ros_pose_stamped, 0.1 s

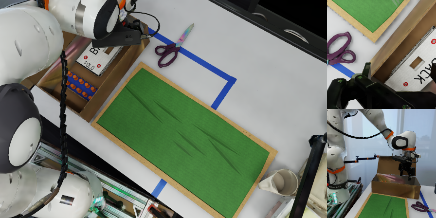R 494 85 171, -2 1 -100, -51 86 2, 89. Camera 142 -297 1051, 22 17 -96, 45 -89 -5
pose: {position: {x: 0.4943, y: 0.0850, z: 0.1712}, orientation: {x: 0.262, y: -0.965, z: -0.006, w: 0.007}}
gripper: {position: 0.0886}

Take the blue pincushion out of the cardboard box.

pose: {position: {x: 0.4039, y: 0.1332, z: 0.1782}, orientation: {x: 0.472, y: -0.881, z: -0.002, w: 0.000}}
gripper: {position: 0.0885}
